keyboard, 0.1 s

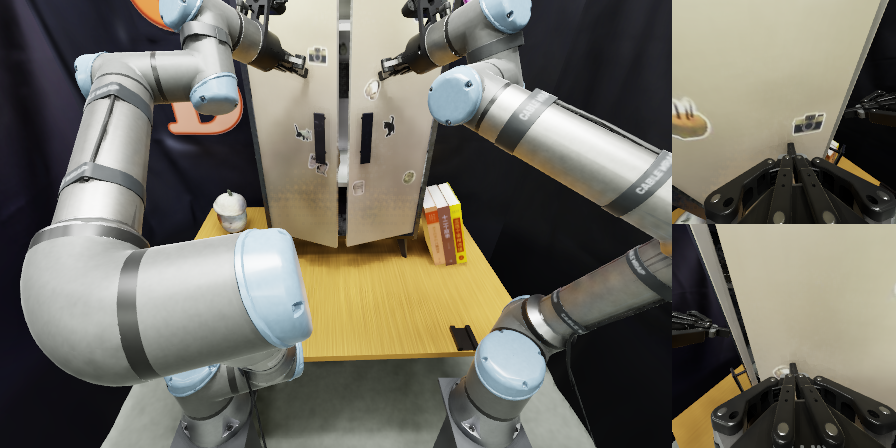R 113 128 812, -50 43 75, 83 0 56, 0. L -79 121 813, 54 42 73, 81 0 -59, 1. Camera 791, 0 57 82, 100 0 0

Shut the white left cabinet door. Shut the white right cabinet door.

R> a2 w5 e1 x1 L> d2 w5 q1 x1
